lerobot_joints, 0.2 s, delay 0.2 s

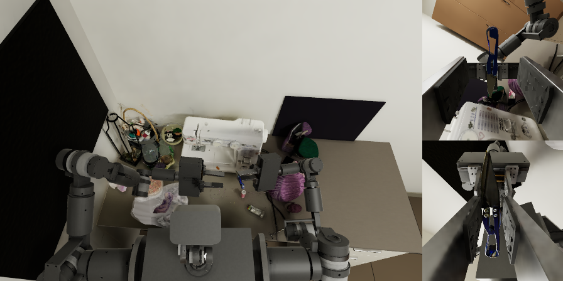R joints 131 -85 85 72 114 -95 -129, 332 -154 287, -24 94 22, -50 8 -86, 17. L joints -41 97 72 -115 -99 -77 45, 308 -71 308, -9 -99 -3, -50 8 -86, 44. Camera -88 -33 1230, 53 0 -85, -1 -100 0
{"right_j1.pos": 130.5, "right_j2.pos": -85.0, "right_j3.pos": 84.7, "right_j4.pos": 71.5, "right_j5.pos": 114.1, "right_j6.pos": -95.1, "right_j7.pos": -128.7, "right_grip.pos": 20, "left_j1.pos": -40.6, "left_j2.pos": 97.3, "left_j3.pos": 72.3, "left_j4.pos": -114.5, "left_j5.pos": -98.7, "left_j6.pos": -76.6, "left_j7.pos": 45.0, "left_grip.pos": 51}

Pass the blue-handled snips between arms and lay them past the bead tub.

{"right_j1.pos": 131.2, "right_j2.pos": -88.4, "right_j3.pos": 82.3, "right_j4.pos": 71.6, "right_j5.pos": 111.6, "right_j6.pos": -91.7, "right_j7.pos": -129.1, "right_grip.pos": 0, "left_j1.pos": -39.9, "left_j2.pos": 95.9, "left_j3.pos": 71.2, "left_j4.pos": -114.4, "left_j5.pos": -97.9, "left_j6.pos": -74.9, "left_j7.pos": 45.5, "left_grip.pos": 51}
